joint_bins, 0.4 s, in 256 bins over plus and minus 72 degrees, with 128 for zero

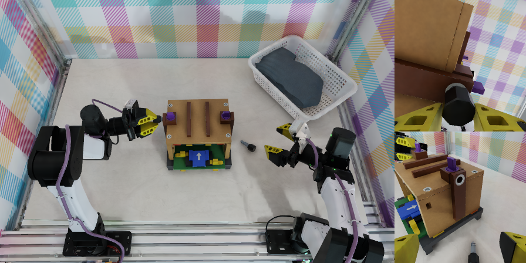R joints -18 55 23 -1 -68 -30, 261 -227 190, 59 78 -21, 80 -60 1, 68. L joints -1 107 37 73 80 -110, 340 136 174, 17 -99 1, 29 5 96, 26. Camera -159 -6 967, 50 1 -87, -1 -100 -1

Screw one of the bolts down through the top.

128 128 128 128 128 128 190 128 126 128 121 127 186 59
